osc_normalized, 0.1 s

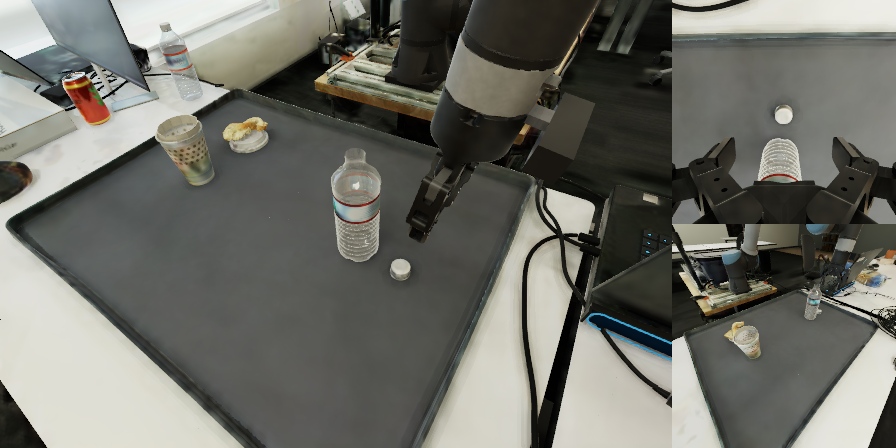R 577 282 156, -1 -17 -99, 100 0 -1, 85. Camera 874 370 454, -53 -43 -73, -57 82 -7

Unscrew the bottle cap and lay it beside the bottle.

done
